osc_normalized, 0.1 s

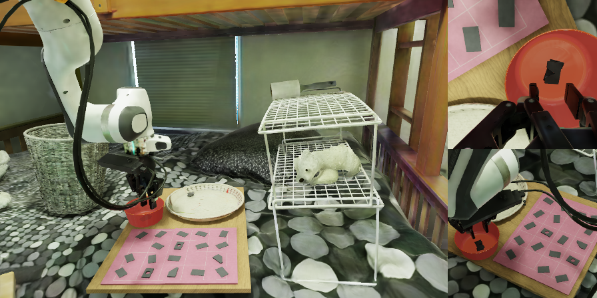R 456 320 71, 2 1 -100, -43 90 0, 36. Camera 225 -512 488, 50 82 -29, 85 -53 -4

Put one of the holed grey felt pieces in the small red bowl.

[0.027, -0.168, -0.005, 0.004, -0.010, 0.070, 0.18]
